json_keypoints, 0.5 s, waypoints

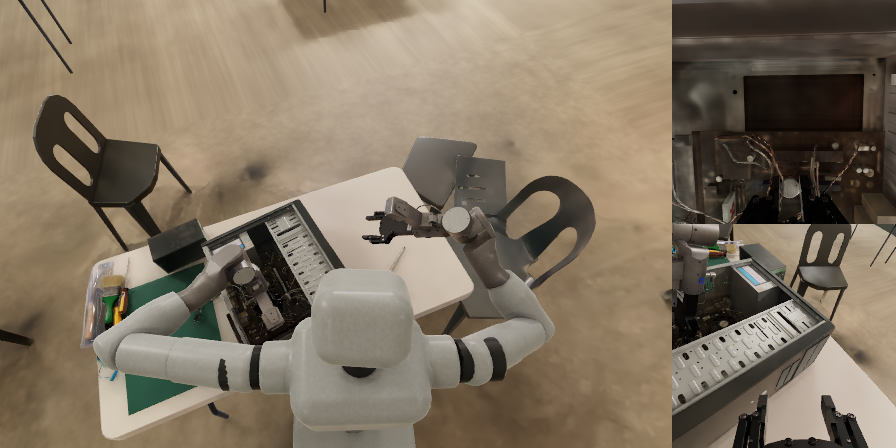R 387 -57 310, 30 81 -50, 95 -23 20, 50. L 230 240 63, -22 -18 -96, -49 87 -5, 18. Camera -161 30 1217, 53 0 -85, -3 -100 -2
{"right": {"points": [350.6, -154.2, 370.5, 353.1, -48.8, 303.3, 419.9, -64.9, 317.0]}, "left": {"points": [256.7, 260.9, 178.4, 220.8, 256.1, 62.4, 239.5, 223.0, 64.2]}}

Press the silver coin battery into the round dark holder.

{"right": {"points": [350.5, -154.1, 370.7, 353.0, -48.8, 303.4, 419.8, -64.9, 317.2]}, "left": {"points": [262.5, 253.8, 158.9, 224.0, 245.7, 44.8, 235.8, 224.4, 45.0]}}
